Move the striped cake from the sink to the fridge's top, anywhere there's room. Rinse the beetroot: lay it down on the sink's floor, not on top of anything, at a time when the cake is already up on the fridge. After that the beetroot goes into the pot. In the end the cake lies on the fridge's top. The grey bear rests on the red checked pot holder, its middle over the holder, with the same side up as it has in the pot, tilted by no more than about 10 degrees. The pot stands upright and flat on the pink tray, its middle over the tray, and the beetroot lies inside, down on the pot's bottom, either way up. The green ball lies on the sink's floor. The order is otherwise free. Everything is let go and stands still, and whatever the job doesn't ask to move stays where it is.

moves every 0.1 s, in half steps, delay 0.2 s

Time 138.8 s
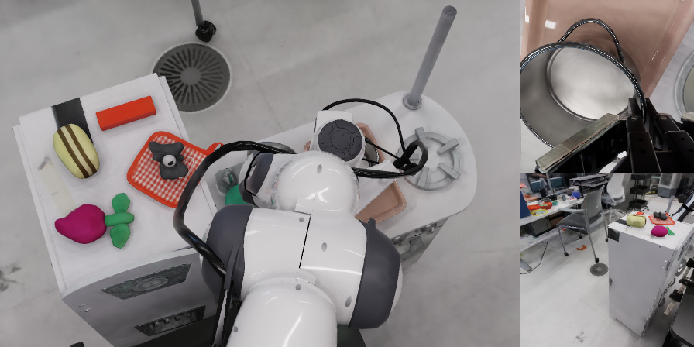C568 R528841386503598522425517436008e505693302

R495502487
R495500487
R497500488
R503500482
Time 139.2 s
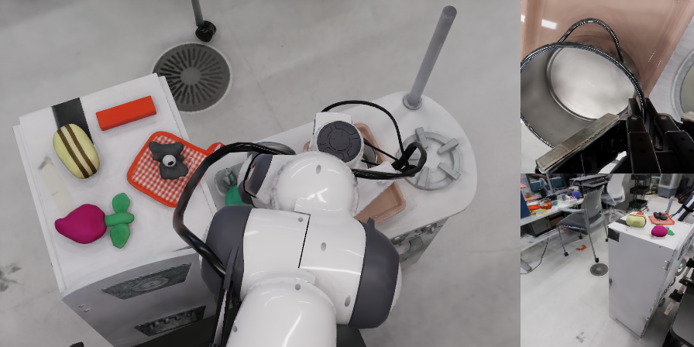C568 R527841386503598521425516436008e505693302

R507500477
R513498471
R519498466
R523498464
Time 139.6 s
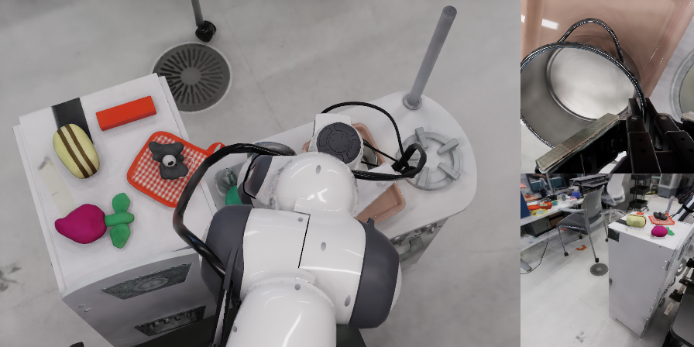C568 R527842385504598521425517436008e505693302

R526496462
R523498464
R518500467
R509500472
